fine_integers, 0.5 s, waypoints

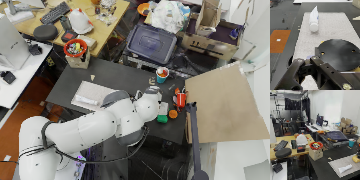R 394 -253 77, 30 89 -33, 95 -32 0, 60. Camera -101 -346 1213, 46 -1 -89, -2 -100 0
39380,-25339,7743,-17249,-12442,-12197,6028

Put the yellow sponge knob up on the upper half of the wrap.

39309,-24720,7533,-16946,-12522,-12148,8557
